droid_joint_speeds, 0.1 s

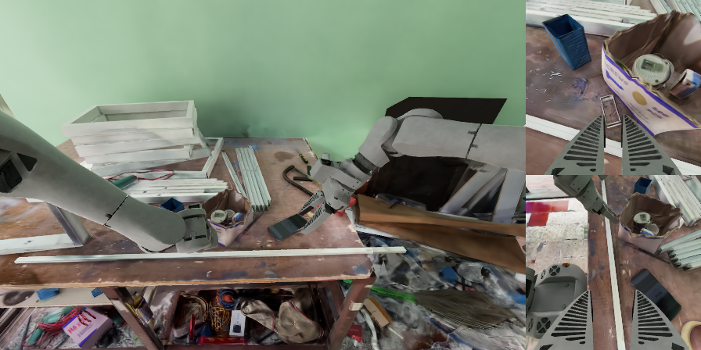R joints 37 -60 -94 -101 40 -33 57, 531 -109 175, 3 50 -86, 100 -6 0, 71. L joints -50 42 147 -121 -138 -34 53, 558 233 36, 56 17 -81, 31 -95 1, 28. Base. Camera 49 24 655, 84 0 -54, 0 -100 1

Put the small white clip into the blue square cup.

[0.00, 0.00, 0.00, 0.00, 0.00, 0.00, 0.00, 0.40, -0.23, -0.21, 0.18, -0.03, -0.21, -0.13, -0.16, 1.00, 0.000, 0.000, 0.00]
